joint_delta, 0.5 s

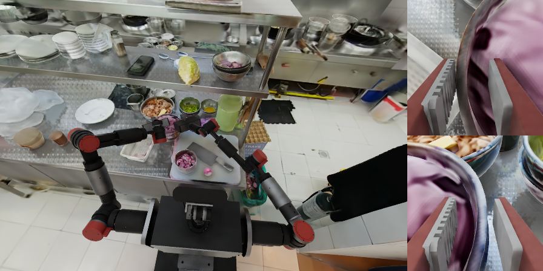R joints -5 116 36 -30 40 42 23, 628 181 113, 69 57 -45, 58 -80 -11, 23. L joints -64 83 54 -102 -110 57 -97, 541 313 126, 57 31 -76, 49 -87 0, 21. Camera -120 -6 920, 62 2 -79, 7 -100 3

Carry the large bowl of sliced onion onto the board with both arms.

R498498498496498498505477 L500501502500502500498479
